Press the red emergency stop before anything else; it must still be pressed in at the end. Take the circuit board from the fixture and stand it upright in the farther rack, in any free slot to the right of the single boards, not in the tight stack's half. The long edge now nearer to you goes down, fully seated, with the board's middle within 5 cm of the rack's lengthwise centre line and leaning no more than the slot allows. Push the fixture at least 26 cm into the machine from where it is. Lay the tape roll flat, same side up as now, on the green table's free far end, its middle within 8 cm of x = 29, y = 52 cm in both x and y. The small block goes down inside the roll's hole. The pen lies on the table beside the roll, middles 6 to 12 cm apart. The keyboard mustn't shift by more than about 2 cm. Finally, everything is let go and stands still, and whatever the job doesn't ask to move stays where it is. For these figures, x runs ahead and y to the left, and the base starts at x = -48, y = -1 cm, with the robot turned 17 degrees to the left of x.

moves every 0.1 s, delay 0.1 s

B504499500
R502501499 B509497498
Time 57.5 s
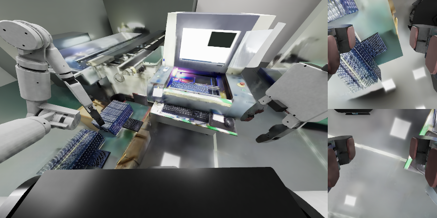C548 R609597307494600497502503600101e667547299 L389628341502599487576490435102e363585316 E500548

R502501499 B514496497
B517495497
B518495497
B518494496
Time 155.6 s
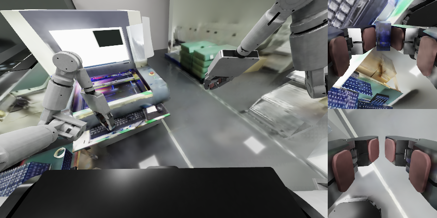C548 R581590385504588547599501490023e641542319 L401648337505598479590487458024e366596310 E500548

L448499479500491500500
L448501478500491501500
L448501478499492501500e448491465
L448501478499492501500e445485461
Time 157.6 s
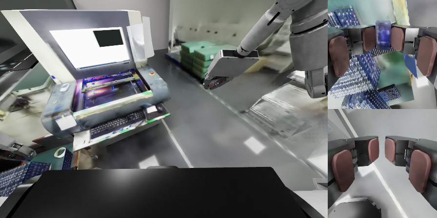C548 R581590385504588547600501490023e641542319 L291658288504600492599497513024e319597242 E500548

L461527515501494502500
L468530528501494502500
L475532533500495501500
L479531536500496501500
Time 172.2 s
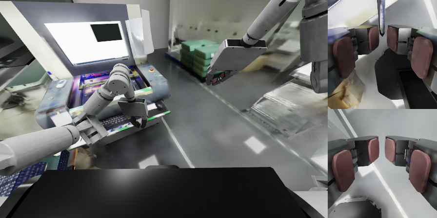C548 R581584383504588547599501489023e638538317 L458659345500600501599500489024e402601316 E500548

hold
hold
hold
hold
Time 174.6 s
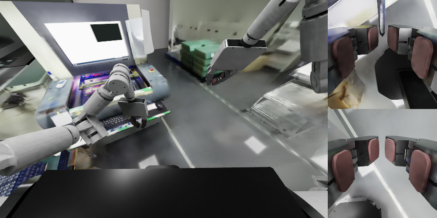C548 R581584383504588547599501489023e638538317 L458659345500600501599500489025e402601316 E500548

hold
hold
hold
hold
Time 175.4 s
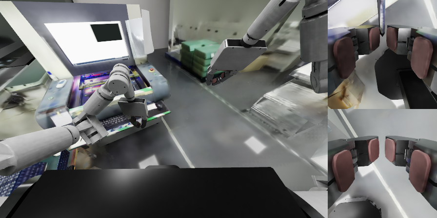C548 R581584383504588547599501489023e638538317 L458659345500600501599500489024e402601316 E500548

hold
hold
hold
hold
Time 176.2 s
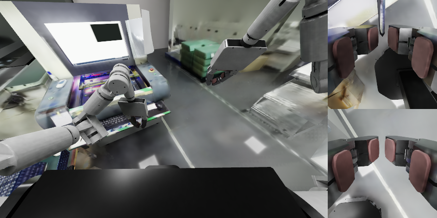C548 R581584383504588547599501489023e638538317 L458659345500600501599500489028e402601316 E500548

hold
hold
hold
hold
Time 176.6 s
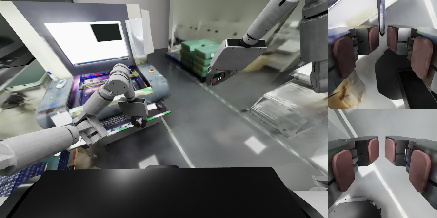C548 R581584383504588547599501489023e638538317 L458659345500600501599500489024e402601316 E500548

hold
hold
hold
hold
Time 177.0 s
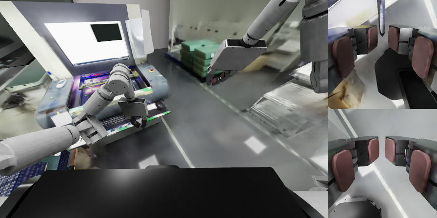C548 R581584383504588547599501489023e638538317 L458659345500600501599500489028e402601316 E500548

hold
hold
hold
hold
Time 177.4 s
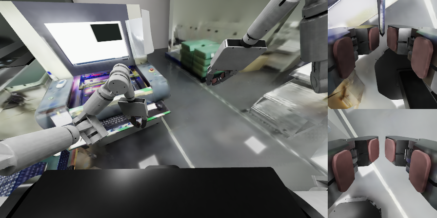C548 R581584383504588547599501489023e638538317 L458659345500600501599500489026e402601316 E500548

hold
hold
hold
hold
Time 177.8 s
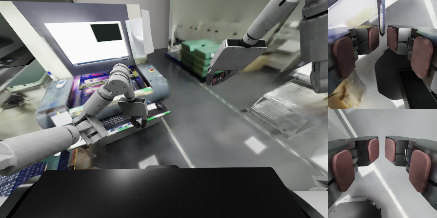C548 R581584383504588547599501489023e638538317 L458659345500600501599500489024e402601316 E500548

hold
hold
hold
hold
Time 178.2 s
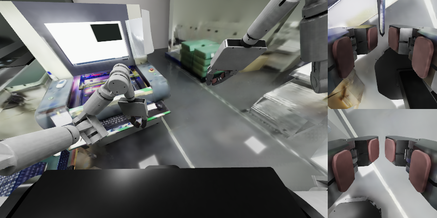C548 R581584383504588547599501489023e638538317 L458659345500600501599500489028e402601316 E500548

hold
hold
hold
hold
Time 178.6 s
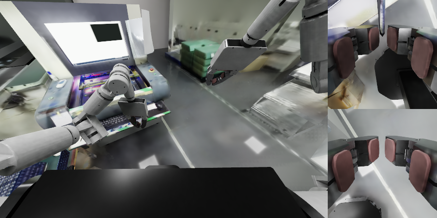C548 R581584383504588547599501489023e638538317 L458659345500600501599500489026e402601316 E500548

hold
hold
hold
hold
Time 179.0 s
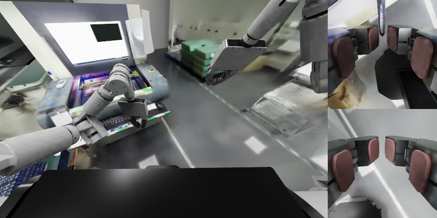C548 R581584383504588547599501489023e638538317 L458659345500600501599500489024e402601316 E500548

hold
hold
hold
hold
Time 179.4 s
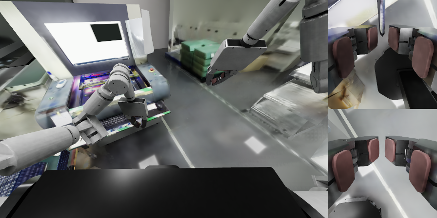C548 R581584383504588547599501489023e638538317 L458659345500600501599500489029e402601316 E500548

hold
hold
hold
hold
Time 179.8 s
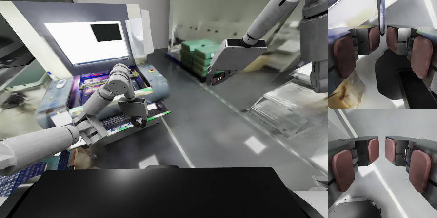C548 R581584383504588547599501489023e638538317 L458659345500600501599500489025e402601316 E500548

hold
hold
hold
hold
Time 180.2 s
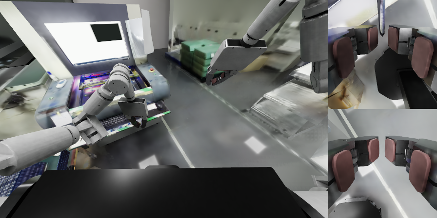C548 R581584383504588547599501489023e638538317 L458659345500600501599500489026e402601316 E500548

hold
hold
hold
hold
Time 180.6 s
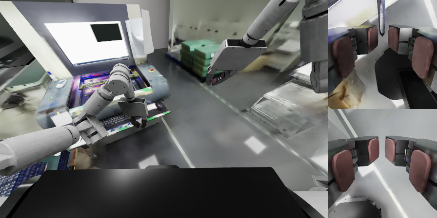C548 R581584383504588547599501489023e638538317 L458659345500600501599500489028e402601316 E500548

hold
hold
hold
hold
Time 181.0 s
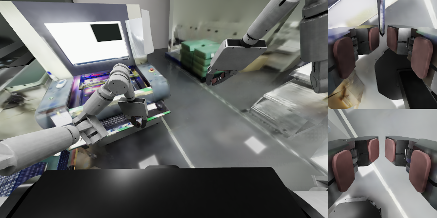C548 R581584383504588547599501489023e638538317 L458659345500600501599500489024e402601316 E500548

hold
hold
hold
hold
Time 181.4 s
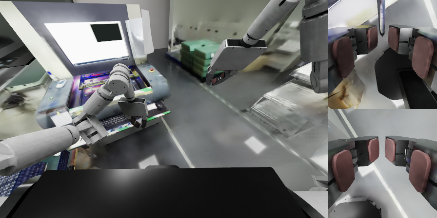C548 R581584383504588547599501489023e638538317 L458659345500600501599500489028e402601316 E500548

hold
hold
hold
hold
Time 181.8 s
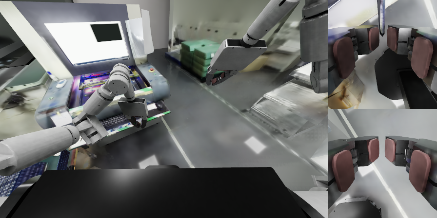C548 R581584383504588547599501489023e638538317 L458659345500600501599500489026e402601316 E500548

hold
hold
hold
L500501500500500500521
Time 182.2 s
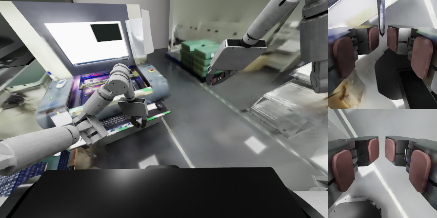C548 R581584383504588547599501489023e638538317 L458659345500600501599500489024e402601316 E500548

L500500500500500500523
L500500500500500500505
hold
hold
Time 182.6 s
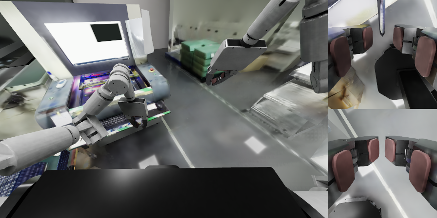C548 R581584383504588547599501489023e638538317 L458659345500600501599500489045e402601316 E500548

hold
hold
hold
hold
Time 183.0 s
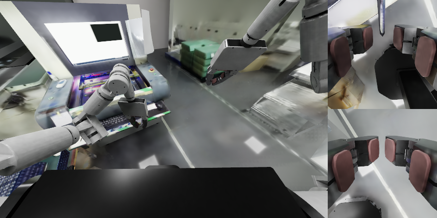C548 R581584383504588547599501489023e638538317 L458659345500600501599500489046e402601316 E500548

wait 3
L500501499500498500493
L499502498500497500493
L499504499500499500495
L499505499
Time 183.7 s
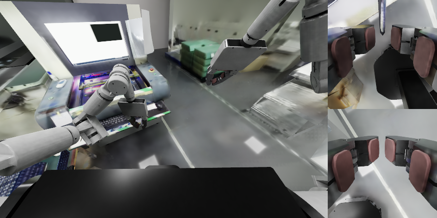C548 R581584383504588547599501489023e638538317 L457660345500600500600500491035e402602315 E500548

L499506499
L500507500
L500505500
L500504500
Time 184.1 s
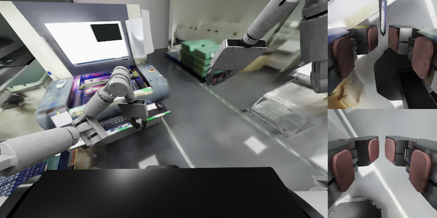C548 R581584383504588547599501489023e638538317 L457662345500600500600500491028e401603315 E500548

L501503501500498500500
L503502502500496500500
L505501504500493500500
L507500505500491500500
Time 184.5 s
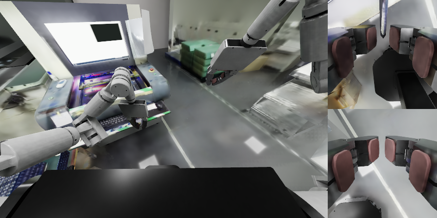C548 R581584383504588547599501489023e638538317 L458663346500600500600500495031e402603315 E500548

L508500506500490500500
L509500506500489500500
L508500505500490500500e503495503
L506501505500491500496e500494503
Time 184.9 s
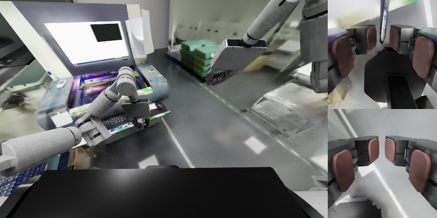C548 R581584383504588547599501489023e638538317 L461663348500600500599500510033e405603315 E500548

L503500504500493500493
L502500502500496500500
hold
hold
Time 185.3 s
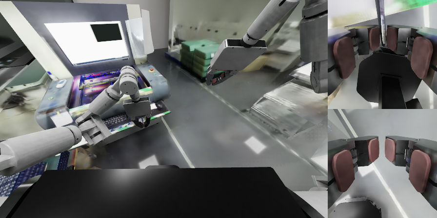C548 R581584383504588547599501489023e638538317 L462663349500600500598500518023e406601316 E500548

hold
hold
hold
hold
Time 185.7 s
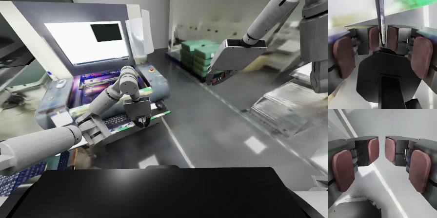C548 R581584383504588547599501489023e638538317 L463663349500600500598500519024e406601316 E500548

hold
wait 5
L500501500500500500493
L500501500500500500493
hold
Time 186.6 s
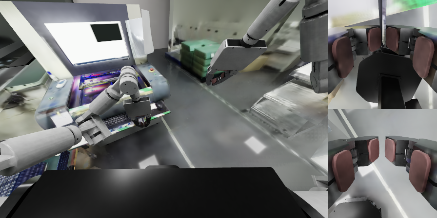C548 R581584383504588547599501489023e638538317 L463663349500600500598500519018e406601316 E500548

Le494497502
Le494496503
hold
L500497500
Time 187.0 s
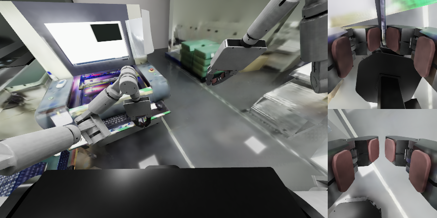C548 R581584383504588547599501489023e638538317 L463663349500600500598500519017e405600316 E500548

L501493500
L500491500
L500490500
L498490504
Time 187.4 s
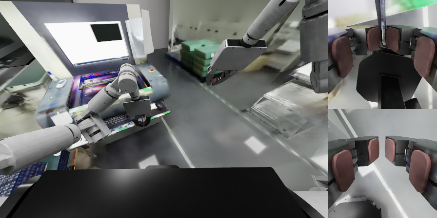C548 R581584383504588547599501489023e638538317 L463660349500600500598500519017e405598317 E500548

L496491507
L494491508e490487506
L492491510e488486507
L491491511
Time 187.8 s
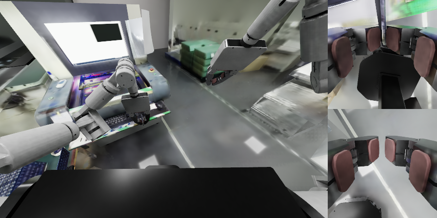C548 R581584383504588547599501489023e638538317 L461656352500600500598500519017e404594319 E500548

L492492510
L496496506
hold
hold
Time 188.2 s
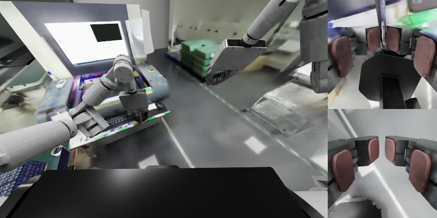C548 R581584383504588547599501489023e638538317 L458653355500600500598500519017e402591320 E500548

hold
L489492496499501500500
L478483493498502500500
L473481492498502500500
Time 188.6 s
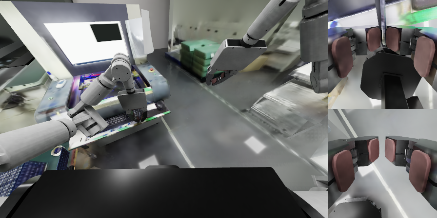C548 R581584383504588547599501489023e638538317 L455651354500600499598501518017e400590320 E500548

L470482491498502500500
L464486487497503500500
L459489483496504501500
L456492481496504501500
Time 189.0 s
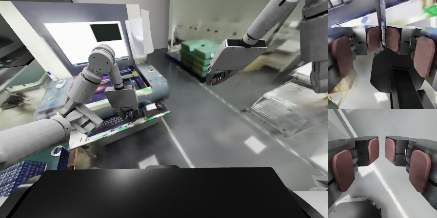C548 R581584383504588547599501489023e638538317 L440644348499600494599502513017e392589320 E500548

L455495479496503500500
L453497478496503500500
L453498478496504500500
L453499478496504499500
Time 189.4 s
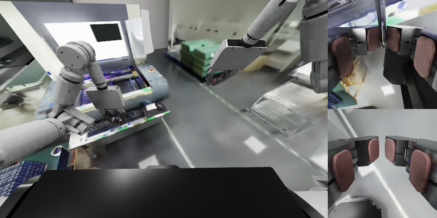C548 R581584383504588547599501489023e638538317 L421641339498599488600503507017e379591317 E500548

L452499479497503498500e444494484
L452500479498503498500e431484479
L449500478498503498500
L449501478499502498500
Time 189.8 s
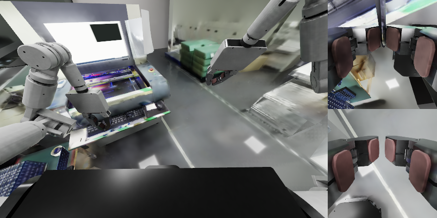C548 R581584383504588547599501489023e638539317 L401641328501599483600499500017e355586307 E500548

L448502479500502498500e401406433
L443501478500501498500e425413426
R500498500 L441500477499500498500
R500494500 L447500477498501497500
